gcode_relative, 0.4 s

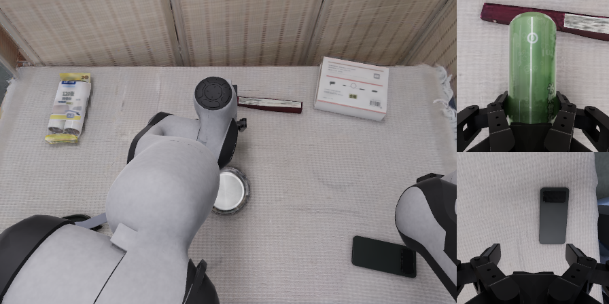R 368 -379 183, 0 0 -100, -98 21 0, 85. L 647 30 53, 27 -1 -96, 1 -100 1, 54. Camera 226 -1 861, 40 1 -92, 0 -100 -1

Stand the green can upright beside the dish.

T1 G91 G1 X0.0 Y0.0 Z0.0 A0.0 B0.0 C0.0 S85.0
T2 G91 G1 X-0.1 Y0.4 Z9.3 A-0.1 B-0.1 C0.1 S14.3
